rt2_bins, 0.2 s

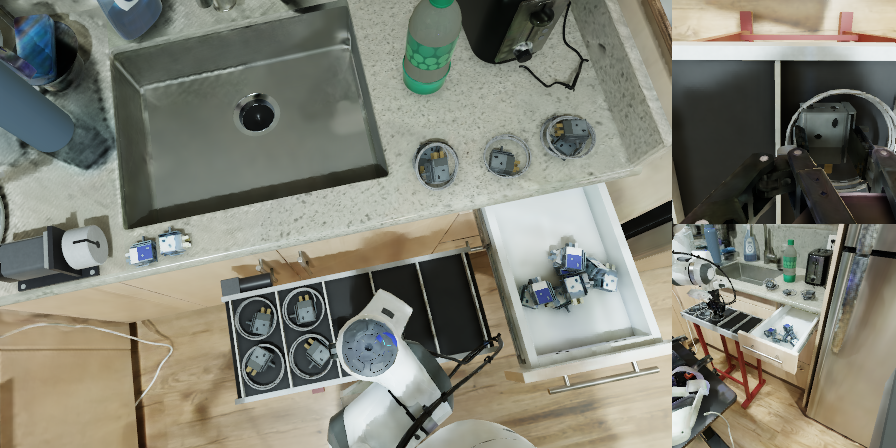R 456 176 -101, 2 0 -100, -15 99 -1, 36. Camera 444 181 850, 26 5 -97, -4 -100 -6

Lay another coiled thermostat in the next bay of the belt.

0 127 128 126 128 128 128 254
